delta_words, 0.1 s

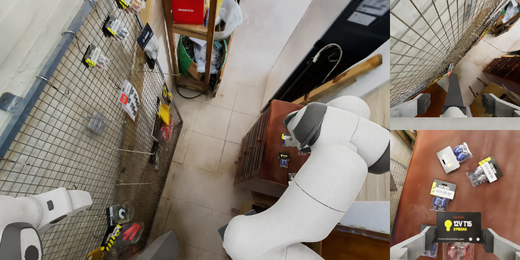R 548 1029 264, 0 100 0, 100 0 -5, 57. L -361 617 -44, 3 100 -4, 88 -1 47, 78. Camera 1108, 0 95 32, 100 0 0

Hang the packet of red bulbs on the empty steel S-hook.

R left 30 up 43 away 14 ccw 4 close 2
